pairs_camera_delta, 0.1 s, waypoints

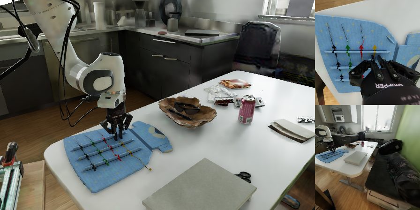R -163 130 996, 0 90 44, 84 -24 49, 20. Camera 572, 0 -90 -44

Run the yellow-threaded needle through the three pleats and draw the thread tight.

position x=+7 y=-6 z=-24 rotation rx=-0.2 ry=-0.3 rz=+0.1 grip=-1
